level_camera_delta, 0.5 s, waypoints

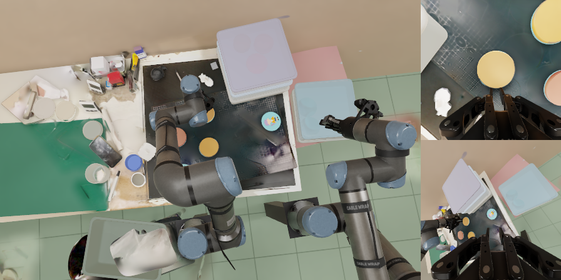R 416 1076 250, -33 89 31, 84 43 -34, 28. L -86 1397 412, 1 100 0, -55 0 -84, 21. Camera 1418, -1 98 17, 100 1 0

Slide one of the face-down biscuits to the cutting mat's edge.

R503539496482522519499 L535499477500501500500
